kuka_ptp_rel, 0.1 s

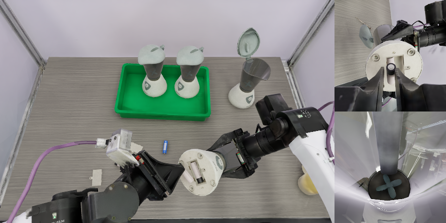R joints 11 80 77 -84 -45 73, 191 -124 250, -9 70 -71, -89 -38 -26, 62. L joints -76 62 66 -26 -36 -71, 154 -15 331, 75 -59 -30, -13 -57 81, 13. Camera -3 7 850, 50 -1 -86, -1 -100 1

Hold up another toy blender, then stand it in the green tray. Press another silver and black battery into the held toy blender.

R: GRIP(21.8)
L: PTP_REL {A1 0.05, A2 0.01, A3 -0.04, A4 0.23, A5 0.12, A6 -0.03}
L: GRIP(0.0)
